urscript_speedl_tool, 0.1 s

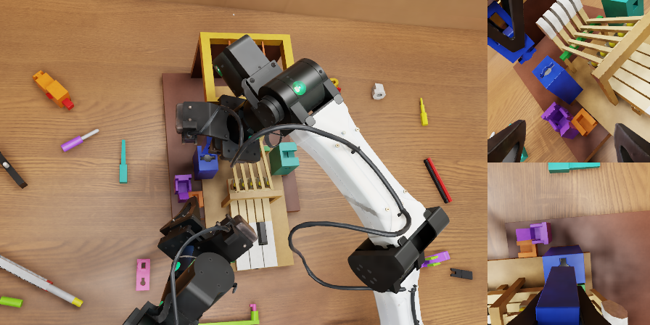R 111 689 236, -29 96 -3, -3 2 100, 18. L 101 717 118, 25 53 81, 73 45 -51, 66. Camera 860, 22 93 28, 97 -23 0

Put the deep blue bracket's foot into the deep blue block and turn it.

speedl(in_tool([-0.009, -0.005, 0.016, 0.02, 0.00, 0.03]), a=5) # right
rq_move(255) # right
speedl(in_tool([0.000, 0.000, 0.000, 0.00, 0.00, 0.00]), a=5) # left
rq_move(76) # left
